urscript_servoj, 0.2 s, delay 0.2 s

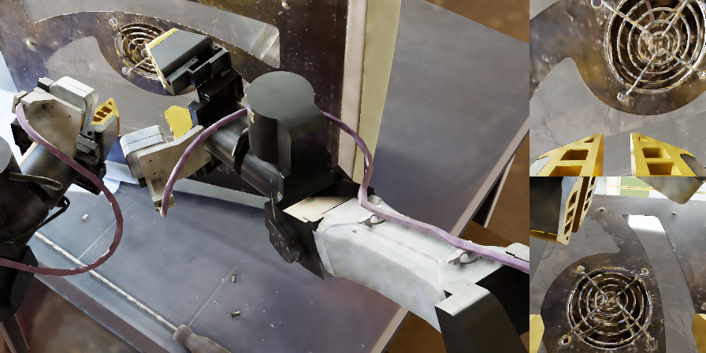R joints 33 80 44 33 -13 -95, 351 41 281, 69 72 -4, -3 8 100, 93. L joints -10 75 23 54 14 10, 372 124 228, 91 -40 3, -39 -90 -19, 13. Camera -189 -67 833, 61 1 -80, 1 -100 0
servoj([0.5737, 1.3921, 0.7753, 0.5777, -0.2283, -1.6524]) # right
rq_move(0) # right
servoj([-0.1766, 1.3105, 0.4053, 0.9338, 0.2420, 0.1763]) # left
rq_move(218) # left

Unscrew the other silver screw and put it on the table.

servoj([0.5737, 1.3922, 0.7753, 0.5813, -0.2287, -1.6541]) # right
servoj([-0.1739, 1.3015, 0.4065, 0.9383, 0.2474, 0.1814]) # left
rq_move(221) # left
